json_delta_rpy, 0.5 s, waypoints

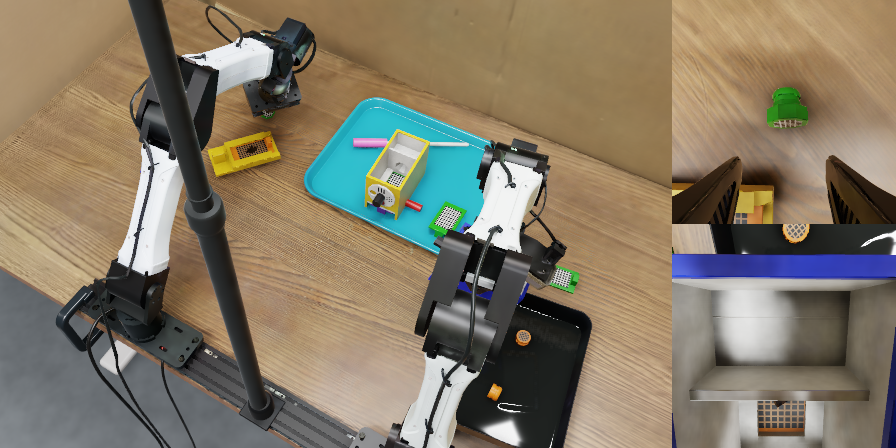R 325 -209 136, -3 -1 -100, -100 -3 3, 70. L 507 336 70, 27 38 -88, 80 -61 -1, 49. Camera -259 -285 1067, 48 29 -83, 51 -86 -1

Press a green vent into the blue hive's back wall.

{"right": {"grip": 0.32}, "left": {"position": {"x": 18.8, "y": 20.0, "z": -45.1}, "rotation": {"roll": 0.1, "pitch": -0.2, "yaw": 1.9}, "grip": 0.56}}
